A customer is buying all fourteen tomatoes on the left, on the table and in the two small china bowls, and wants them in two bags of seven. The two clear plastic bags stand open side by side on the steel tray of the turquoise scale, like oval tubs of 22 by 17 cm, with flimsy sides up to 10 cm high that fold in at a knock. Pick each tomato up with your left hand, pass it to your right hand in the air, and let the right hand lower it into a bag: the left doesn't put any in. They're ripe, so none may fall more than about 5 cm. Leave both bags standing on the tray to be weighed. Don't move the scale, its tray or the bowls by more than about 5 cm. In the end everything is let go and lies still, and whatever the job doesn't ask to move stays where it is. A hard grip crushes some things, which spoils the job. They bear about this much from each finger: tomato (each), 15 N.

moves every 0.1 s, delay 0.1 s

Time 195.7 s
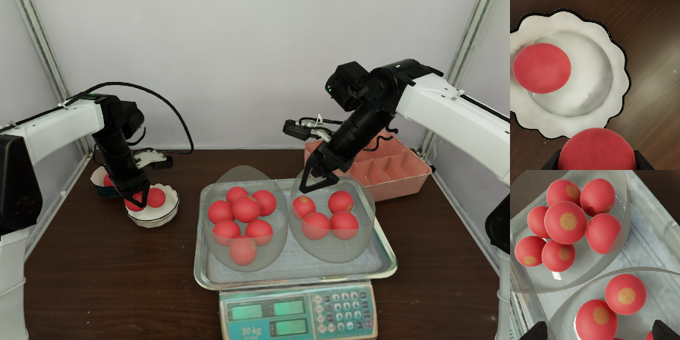C539 R524608369444583496541533585079 L430637388515599505562494421051

R451463469479526527500 L554431475538518455500
R450465475480527528500 L563431467537518455500
R448463479481527529500 L568427462537518455500
R447462480482528530500 L572426456535517458500
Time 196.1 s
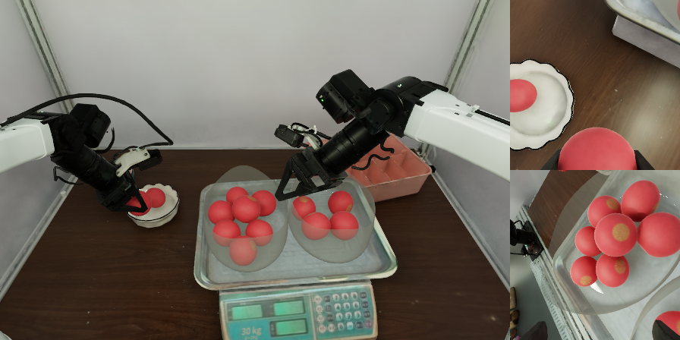C539 R512605357431572493553557563080 L439627374549584523550494414051

R447460481482528531500 L573426451533516460500
R447459482482528531500 L569427451529514463500
R448457486483529531500 L564430452526512465500
R453457491485528529500 L554436460522508470500
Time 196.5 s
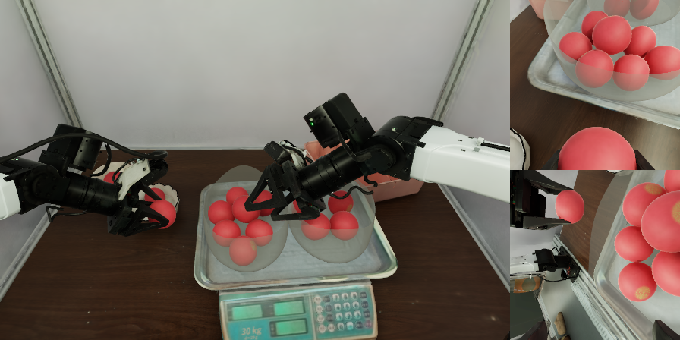C539 R499604346419558497553577536080 L459616357575559530536502407051

R458457494486527528500 L545442466519506474500
R468457500491523525500 L532449480515502479500
R477459504494519522500 L521455490513499482500
R487463505497513517500 L512462499511497486500
